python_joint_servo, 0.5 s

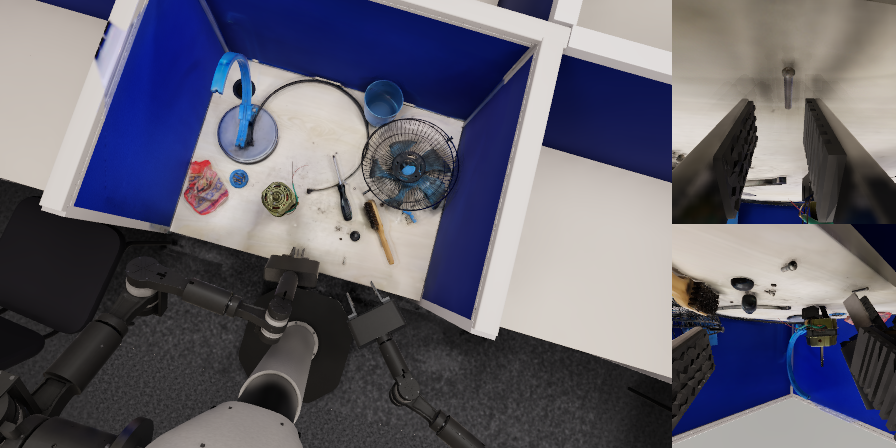R joints 98 -56 20 107 -43 -28 71, 368 -157 88, 68 61 -40, -67 74 -1, 70. L joints 44 93 6 -88 -17 93 77, 424 55 27, 49 7 -87, -14 99 0, 23. Camera 435 -57 1228, 9 2 -100, 28 -96 0
right.servo_j([1.716, -0.979, 0.343, 1.859, -0.756, -0.482, 1.232])
right.gripper.move(0.070)
left.servo_j([0.774, 1.621, 0.097, -1.530, -0.289, 1.624, 1.344])
left.gripper.move(0.023)

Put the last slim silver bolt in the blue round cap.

right.servo_j([1.716, -0.988, 0.342, 1.855, -0.761, -0.473, 1.235])
left.servo_j([0.784, 1.615, 0.111, -1.512, -0.279, 1.599, 1.344])
left.gripper.move(0.000)
